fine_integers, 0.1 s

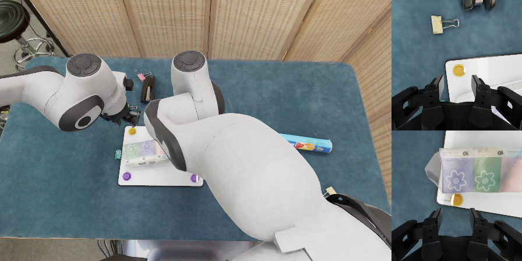R 567 48 89, 0 0 -100, -29 96 1, 42. L 532 269 89, 1 0 -100, 3 -100 0, 42. Camera 249 -9 839, 36 5 -93, 13 -99 0
56672,4823,8886,4590,-31044,-87,4244,53207,26873,8870,-31369,-482,-151,4203

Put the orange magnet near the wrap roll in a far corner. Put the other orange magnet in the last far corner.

56699,3001,12719,4529,-31050,2,4233,52735,28625,12848,-31406,-457,-19,4196
